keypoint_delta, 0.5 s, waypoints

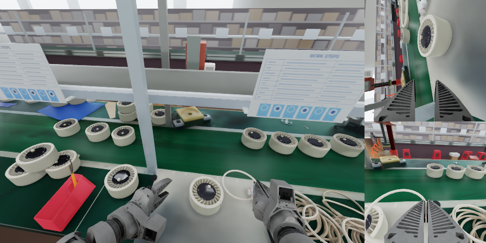R 294 508 333, 22 49 84, 97 -6 -22, 5. L -58 538 345, 44 47 77, -23 88 -41, 49. Base. Camera 648, 0 55 84, 100 -1 0

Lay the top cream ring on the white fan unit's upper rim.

R426536518442483509433486522 L500500500498504499501496502 B500500500
